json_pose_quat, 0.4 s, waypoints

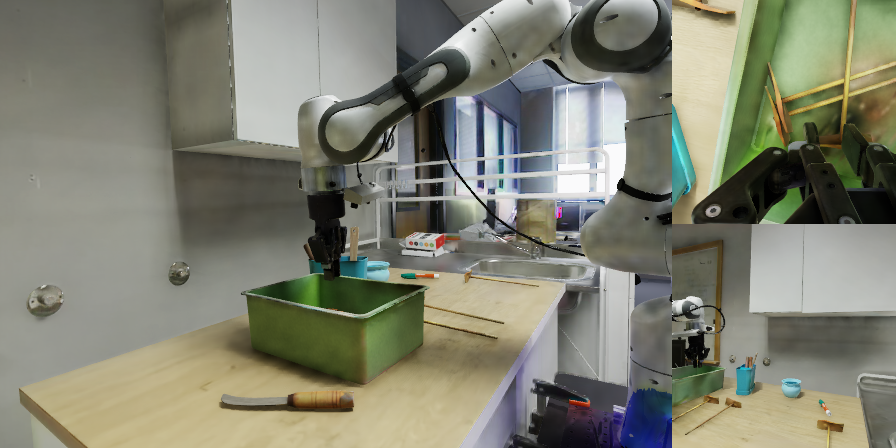R 550 153 142, 1 -10 -100, -19 98 -10, 25. Camera 75 786 292, 59 -81 -6, -81 -59 -4
{"arm": {"position": [0.550, 0.153, 0.142], "rotation": [0.002, -0.097, 0.994, -0.049], "gripper": 0.025}}

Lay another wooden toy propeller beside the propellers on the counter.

{"arm": {"position": [0.588, 0.228, 0.151], "rotation": [-0.024, -0.114, 0.990, -0.082]}}
